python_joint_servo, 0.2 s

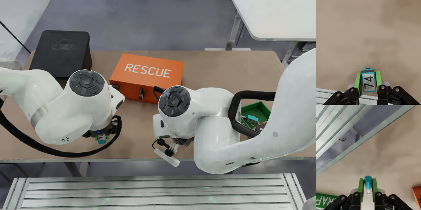R joints 9 -10 43 -151 -32 140 -60, 317 -126 40, 35 -27 -90, 63 78 1, 13. L joints -14 -22 -30 -162 11 151 -61, 320 178 46, 27 10 -96, 18 -98 -5, 24. Camera -135 12 713, 66 -3 -75, -2 -100 2
right.servo_j([0.156, -0.176, 0.754, -2.634, -0.550, 2.443, -1.041])
right.gripper.move(0.013)
left.servo_j([-0.238, -0.381, -0.518, -2.836, 0.199, 2.634, -1.059])
left.gripper.move(0.024)

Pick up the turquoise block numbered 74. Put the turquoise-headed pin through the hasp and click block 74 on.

right.servo_j([0.155, -0.181, 0.760, -2.640, -0.657, 2.477, -1.101])
right.gripper.move(0.000)
left.servo_j([-0.281, -0.352, -0.467, -2.811, 0.195, 2.655, -0.895])
left.gripper.move(0.000)
